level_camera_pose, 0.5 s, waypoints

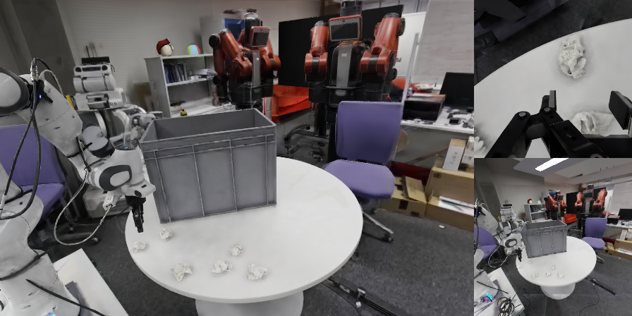R -444 636 823, -6 100 -4, -31 2 95, 61. Camera 745, -3 40 92, 100 7 0
R389659456494600496469502595061

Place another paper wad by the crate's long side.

R384659455493600493485506599060
